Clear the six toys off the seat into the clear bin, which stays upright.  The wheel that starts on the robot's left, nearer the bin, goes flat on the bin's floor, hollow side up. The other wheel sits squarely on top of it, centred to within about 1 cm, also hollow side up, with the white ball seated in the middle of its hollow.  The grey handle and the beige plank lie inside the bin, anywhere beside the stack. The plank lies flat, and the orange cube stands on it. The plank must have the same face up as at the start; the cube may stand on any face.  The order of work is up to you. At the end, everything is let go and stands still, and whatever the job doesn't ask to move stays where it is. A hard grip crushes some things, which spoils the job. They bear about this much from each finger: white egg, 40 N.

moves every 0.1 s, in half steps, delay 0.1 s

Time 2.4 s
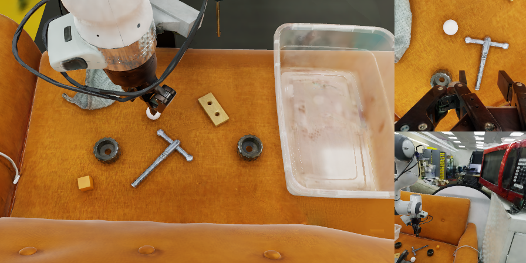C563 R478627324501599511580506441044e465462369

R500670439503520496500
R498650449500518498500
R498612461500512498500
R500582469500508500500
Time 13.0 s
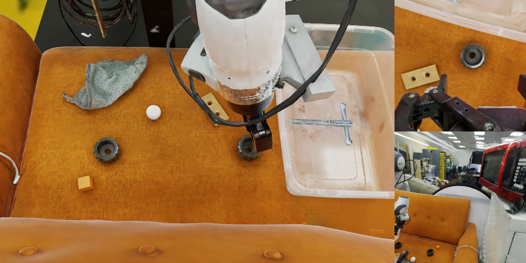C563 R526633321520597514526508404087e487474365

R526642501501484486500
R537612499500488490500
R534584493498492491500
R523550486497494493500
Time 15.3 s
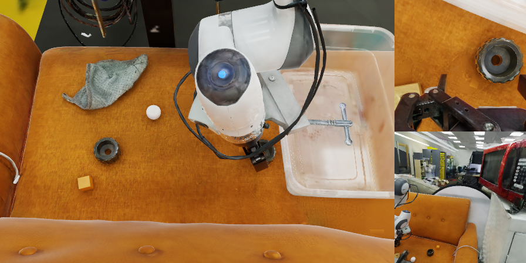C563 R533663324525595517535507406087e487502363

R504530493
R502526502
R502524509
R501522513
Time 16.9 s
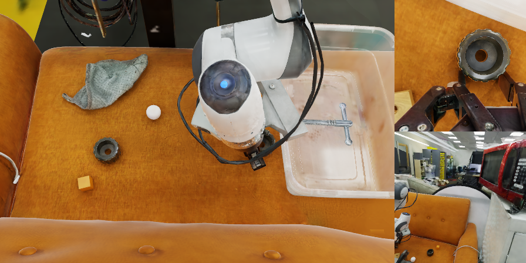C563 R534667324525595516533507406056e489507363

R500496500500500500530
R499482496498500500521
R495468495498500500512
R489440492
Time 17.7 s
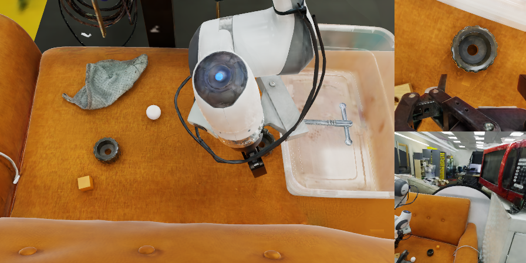C563 R532657320531594512522505403087e482500362

R489410534507540475500
R505448534505536476500
R522480531502532478500
R532500523501522484500
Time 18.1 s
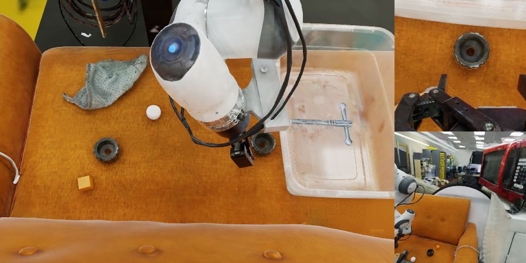C563 R530651324541591509504508400087e472496361

R534512513499512487500
R528508504498506491500
R520500494495502493500
R513492486495502495500
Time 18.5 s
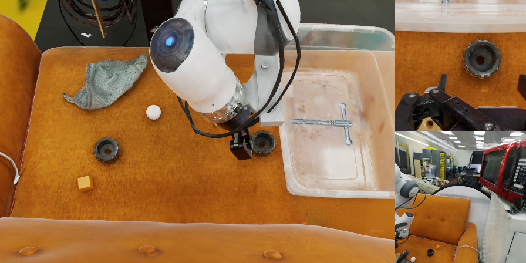C563 R534655327544589508499509400087e469499362

R510488484495500495500
R509486486497500495500
R509486488497500495500
R506488489
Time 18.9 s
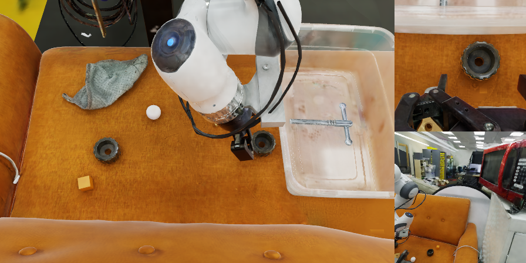C563 R534654326545589507499508400087e469500362

R503492495
R500496498
hold
R501500504
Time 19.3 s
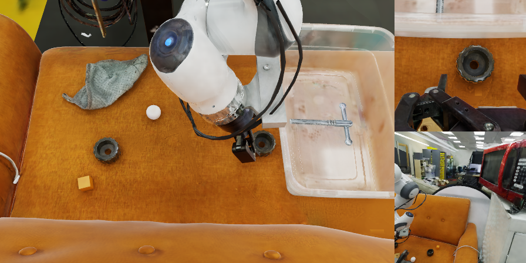C563 R535653325546589506499507400087e468500362

R501500506
R501500504
R499500504
hold
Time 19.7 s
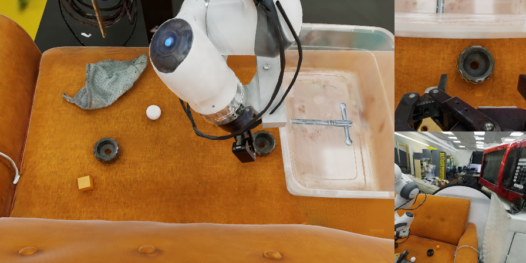C563 R535653326546588506499507400087e469501362

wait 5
R508514502
R516530503
R528552504
R539570500
R540570494
R535566491
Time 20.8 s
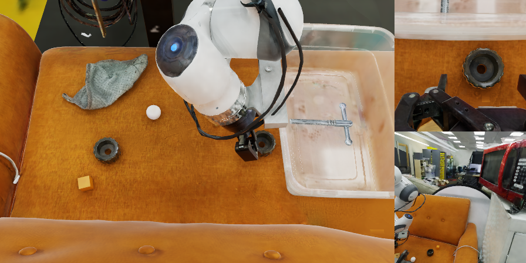C563 R538659328547588507499508400087e470505362

R525552487
R515540485
R508528483
R505520485
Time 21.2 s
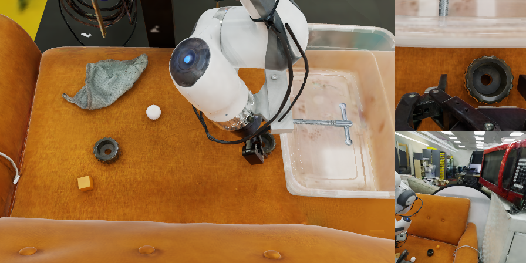C563 R541664327547588506499508400087e473511363

R504516489
R504512491
R504512493498498502460
R506512493498498502460
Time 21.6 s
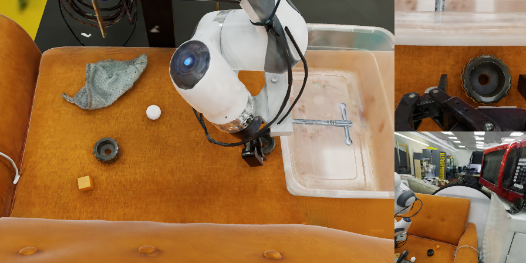C563 R541665327547588506499507400079e474512363

R505510495498498502460
R503508496500500502461
R498506498500500502470
R496506499500500502474
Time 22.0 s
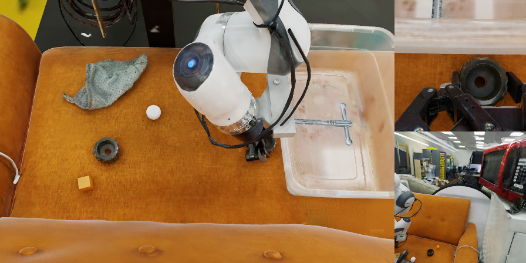C563 R542665326547588505499506400061e475512364

R494506501502500500474
R493506503502500500474
R493506503
R493506503
R493504503
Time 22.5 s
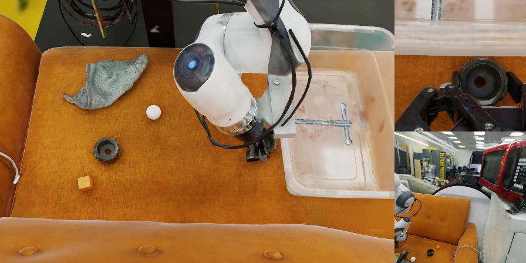C563 R542665326547588506500507400061e475512363

R493504503
R493504503
R493504503
R493504503
R488490500
R480478496
R464446484
R448416473500502502490
R436372456502506502490
R431336451504510501490
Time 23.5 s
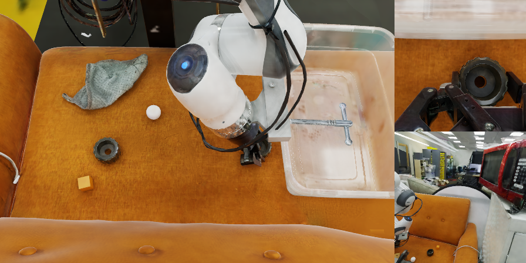C563 R536659319545589502497504400061e472505363

R440314455505514503490
R450304463507516504490
R499314487509518506490
R539328508509518506490
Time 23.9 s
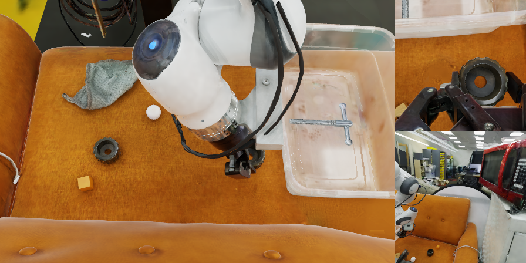C563 R530637307544590498487504401061e472488362

R595358532511522508490
R637380549508524510490
R664410556505528513490
R668432557503528515490
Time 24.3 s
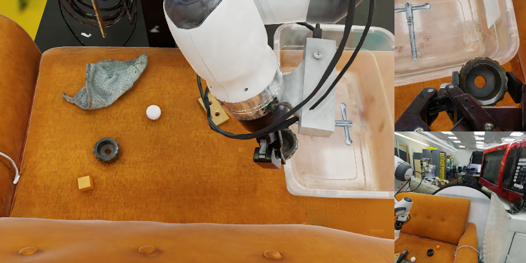C563 R551623310542591496475507403061e487475365

R660464554503530515490
R650488545503530515490
R617534528501528513490
R589572512500526510490
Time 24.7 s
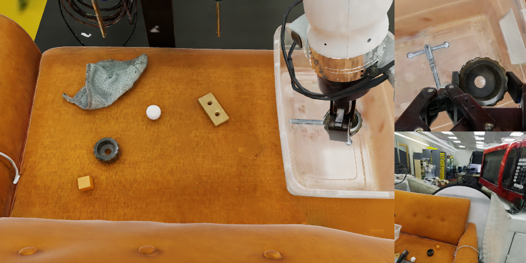C563 R574622318535594494464507407061e508475370

R549622500498526508490
R518662491499526506490
R499670485499524504490
R497662483498520502490
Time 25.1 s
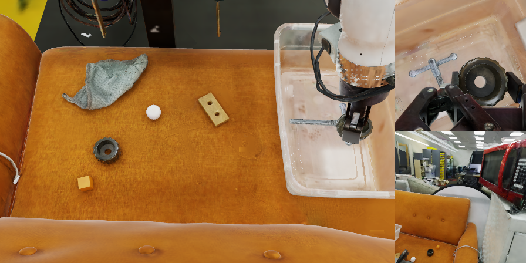C563 R579641321529595491455506411061e522489376

R504628480496514499490
R512596480496510497490
R516564481497508495490
R518542483499506496490
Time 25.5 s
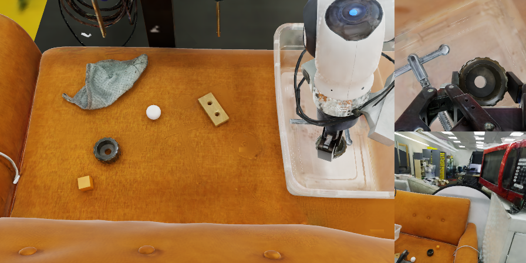C563 R578659320527596489451504413061e524507378

R515526487499506496490
R512516490501506496490
R509508496
R507504497
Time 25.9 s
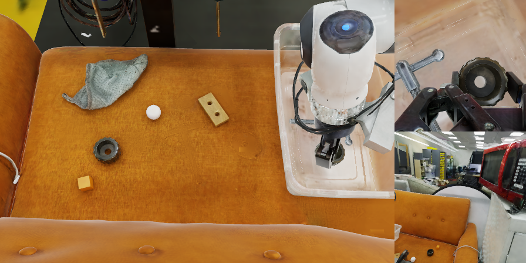C563 R579663318528595487451503413061e524513379

R506500501
R505496503
R505496503
R503496505
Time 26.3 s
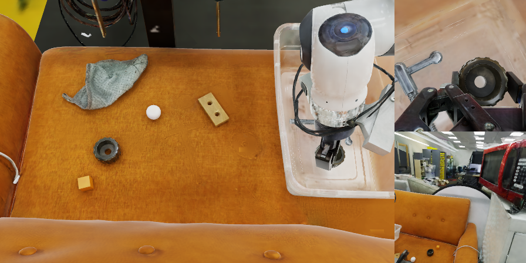C563 R579663318529595487450504414061e524514380

R503496505504502499520
R501496504502500500520
R502496502502500500520
R502496502500500500512
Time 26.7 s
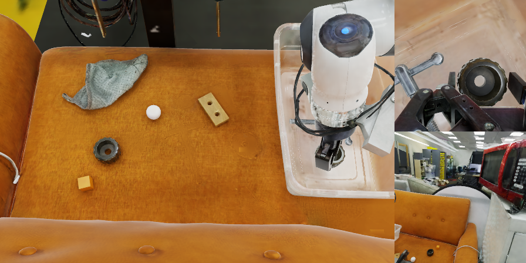C563 R580663318529595488449505414077e524514380

R500496502
R500496502
R500496502
R500496502
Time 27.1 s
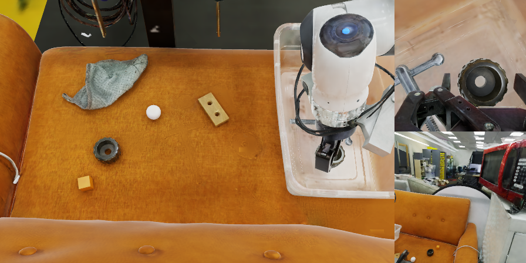C563 R580663318529595488449505414080e524514379

R500496502
R500496502
R498496502
R497498504
R498498502
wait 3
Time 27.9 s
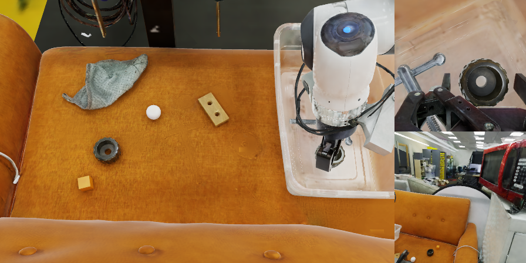C563 R580663318529595488449505414080e524514379

hold
hold
R498484500
R498468500
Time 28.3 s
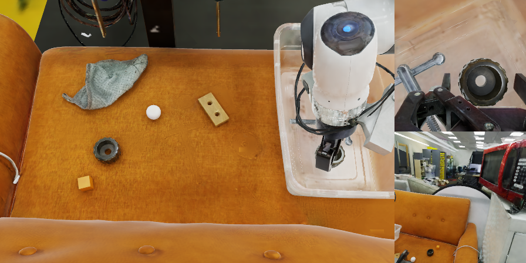C563 R580663318529595488449504414080e524512379

R500432500502498500500
R500402502
R497368504504492503500
R494344507504488503500
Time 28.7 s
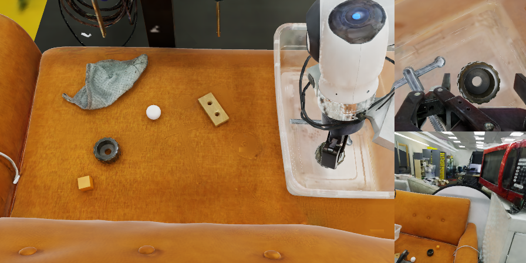C563 R581652316529595487450503414080e524502377

R471346512505484505500
R447358520505480507500
R395388523506474509500
R354414525508470510500
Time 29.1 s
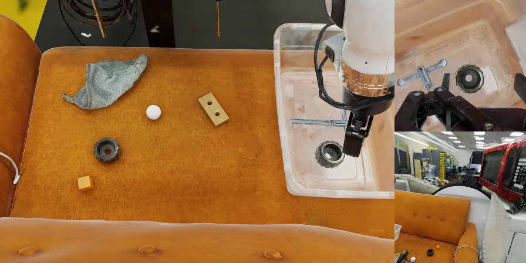C563 R578631315528595488455501410080e520483375

R322444522508468510500
R312460522508464510500
R312476520509462508500
R318484520509460508500
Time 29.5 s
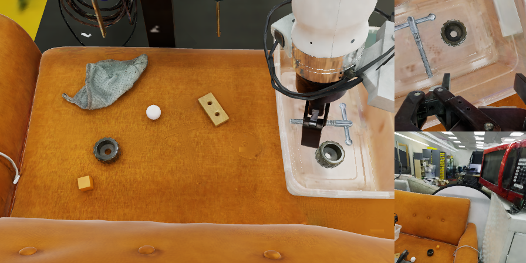C563 R549625317523597493469501405080e507470371

R325492515507458507500
R330496512505458507500
R329502508505456507505
R328508503505458507505
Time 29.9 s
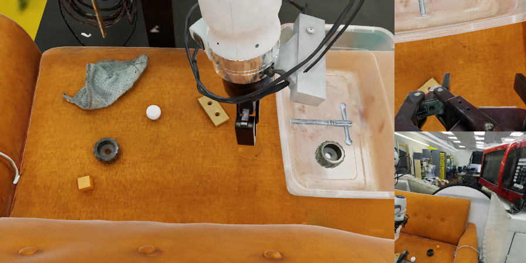C563 R521625319519598500487502401081e491465368

R327512499505458507506
R325518497505458507500
R325524495505460507500
R326530493503460507500
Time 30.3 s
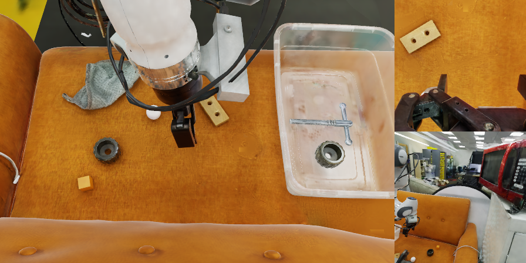C563 R493628320513599505506504400087e479464367

R330544493503462507500
R330558491503464507500
R341584490503468505500
R350604483501470504500
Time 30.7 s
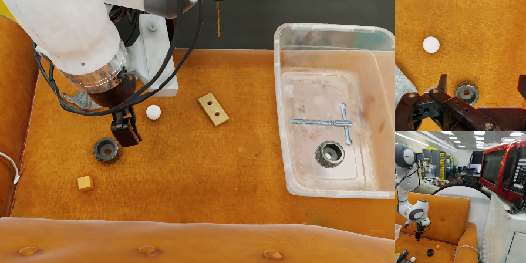C563 R466632323508599508521506402087e468467366

R383618482502474502500
R412626480502478502500
R450612477500484502500
R475596474500486502500
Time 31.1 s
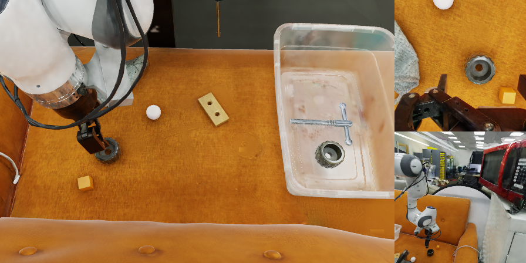C563 R451647325506599510529508405087e460479364

R488568471498490502500
R490544469498492502500
R490528469498492502500
R490520471498492502500
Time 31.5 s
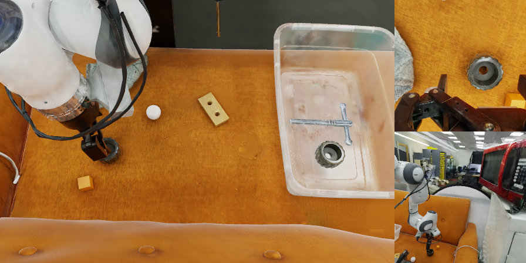C563 R451651325506599510530508405087e459485364

R491518474498492502500
R492518478498492502500
R492518480500494502500
R493514484
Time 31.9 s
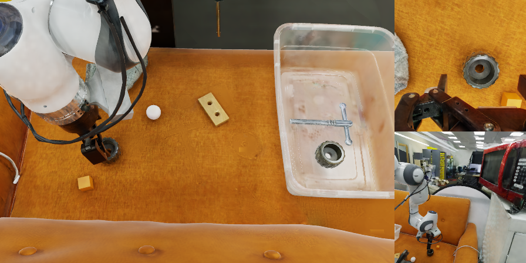C563 R451653323506599509532507406087e459487363

R494508489
R495502493
R498498498
R500496502
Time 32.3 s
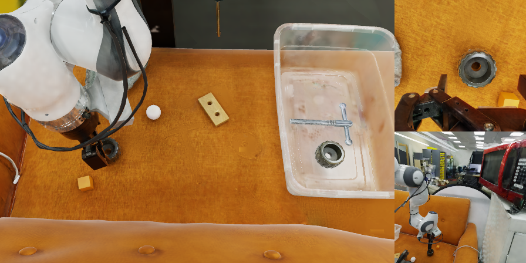C563 R450654321505599509534507406087e460489363

R500494502
R501496504
R501496504
R502496502
R502494502
R502494502
R502494502
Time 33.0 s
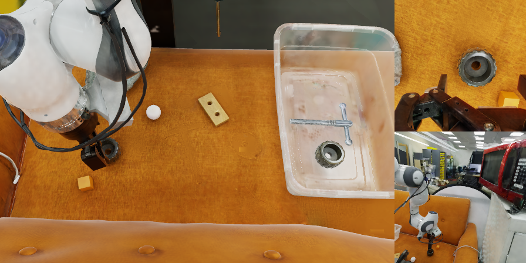C563 R450654321505599509533507406087e460489363

R502496502
R502508502
R500520502
R501542504
R501564504498500498500
R502574502
